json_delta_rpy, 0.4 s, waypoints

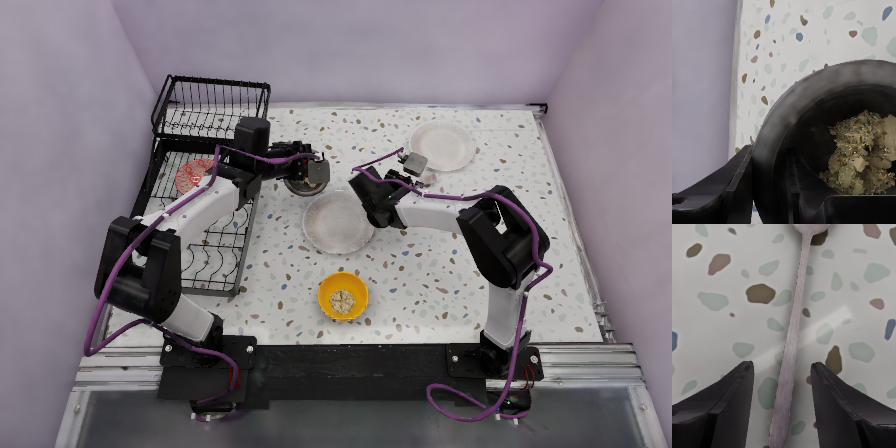R 381 -123 52, 75 -42 -51, -47 -88 3, 34. L 404 114 186, 57 -69 -44, -68 -10 -73, 17. Camera -195 32 942, 49 1 -87, 4 -100 1

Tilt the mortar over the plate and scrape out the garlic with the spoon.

{"right": {"position": {"x": -3.9, "y": -2.1, "z": -24.0}, "rotation": {"roll": 0.7, "pitch": -0.4, "yaw": -0.5}}, "left": {"position": {"x": 6.7, "y": -2.5, "z": 13.7}, "rotation": {"roll": -1.0, "pitch": -3.8, "yaw": 0.3}, "grip": 0.00}}
